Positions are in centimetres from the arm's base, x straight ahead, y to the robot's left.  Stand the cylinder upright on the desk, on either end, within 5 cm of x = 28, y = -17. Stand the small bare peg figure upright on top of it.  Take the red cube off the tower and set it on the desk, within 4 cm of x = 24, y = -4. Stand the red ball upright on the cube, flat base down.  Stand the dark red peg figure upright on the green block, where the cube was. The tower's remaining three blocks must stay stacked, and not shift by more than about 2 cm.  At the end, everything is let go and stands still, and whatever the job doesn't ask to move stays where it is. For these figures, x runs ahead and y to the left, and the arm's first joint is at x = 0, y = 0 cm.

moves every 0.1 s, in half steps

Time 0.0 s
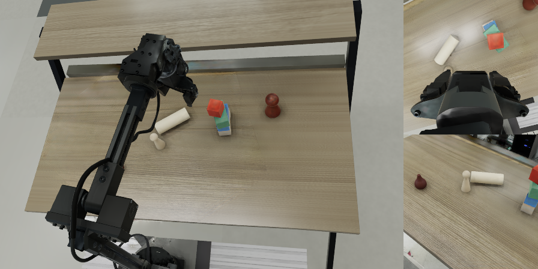C563 R457641335495600506411493546051

R512510503498498499500
R526512507501498498500
R556536512496490495500
R580554518493484491500
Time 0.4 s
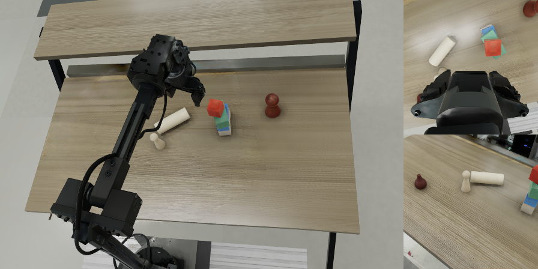C563 R461646337496600503407495537051

R578564514491488492500
R564562510492492493500
R536546506496496495500
R519532500
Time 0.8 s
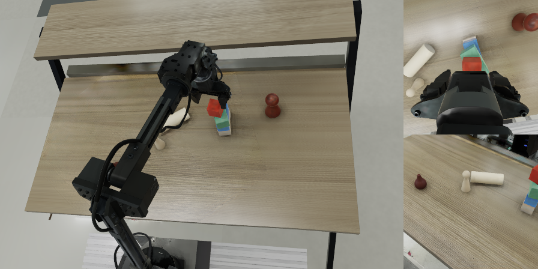C563 R470657339500600500405500531051

R510512499
R508502498
R508498498
R508498498
R507498500
R508498498
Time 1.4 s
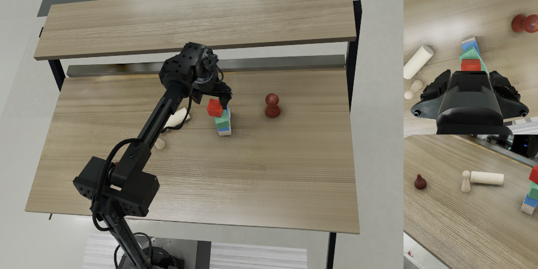C563 R471658339500600500405500531051

R505500499
hold
hold
hold
R496510502502502501500
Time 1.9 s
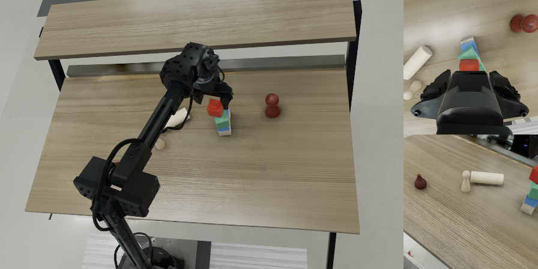C563 R472658339501600500405500531051

R493518503
R493536500
R493548500
R494540499
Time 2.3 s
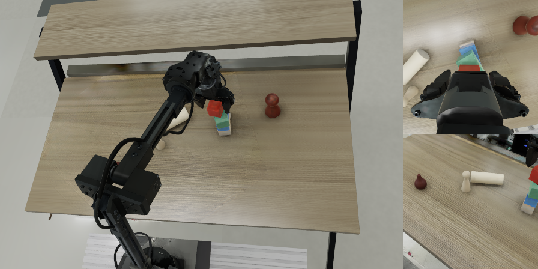C563 R471664340501600501405501531051

R495528497
R496514500498502503467
R495506501500500504467
R496502500501500503480
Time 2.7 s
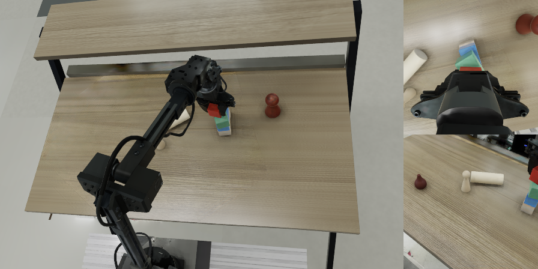C563 R471666339501600500405501531029

R497502501499500502490
R497502501499502502490
R497500501499502502490
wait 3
R499488506
R501474510
R497464498500496500490
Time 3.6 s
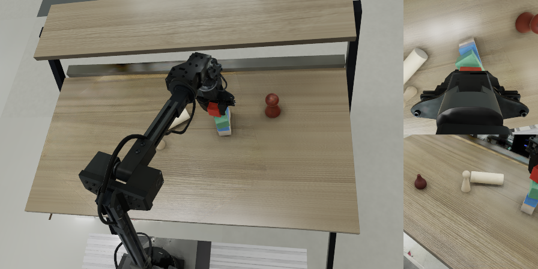C563 R471665339500600498405501532029

R488456488503492499490
R471476459500480500490
R455492438503470499490
R440522417503454499490
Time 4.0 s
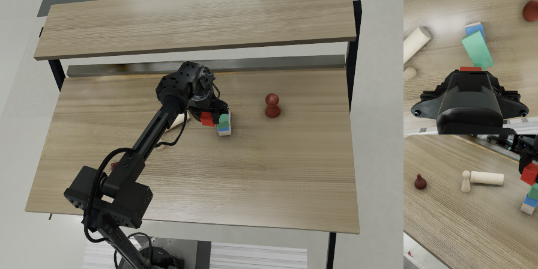C563 R466664331499600497402500518029

R427538412504438498490
R435556419504442498490
R445568432505450499490
R467568454503466499490
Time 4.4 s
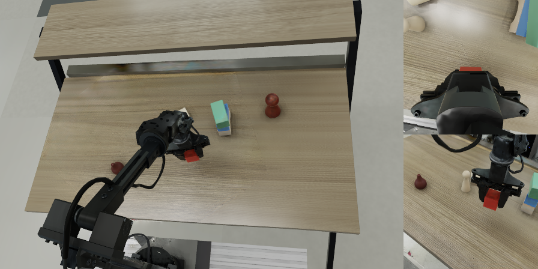C563 R455677316499600499402499482029

R479560473500476500490
R490542489500488500490
R494532494
R498516499
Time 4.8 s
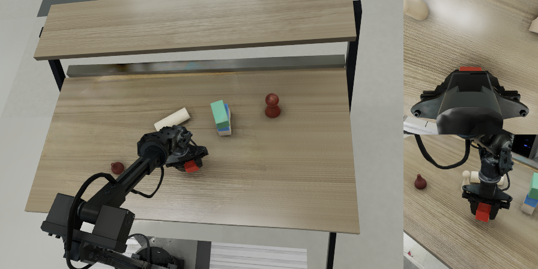C563 R453684314500600500403500475029

R500504500
hold
hold
R499510502502496501490
R499520502501496503490
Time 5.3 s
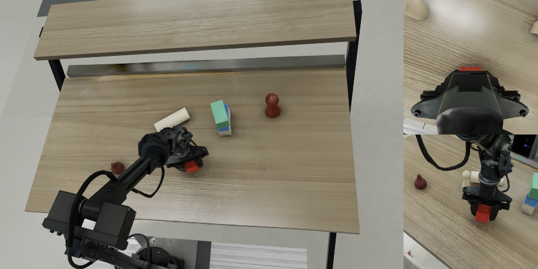C563 R453686314500600500404500473029

R500520500
R500516500
R499508502
hold
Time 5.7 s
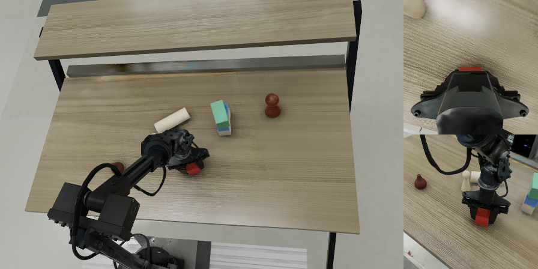C563 R453688314500600499404499472029

R498500499501500503523
R500500500501500503523
R500500500500500500516
hold
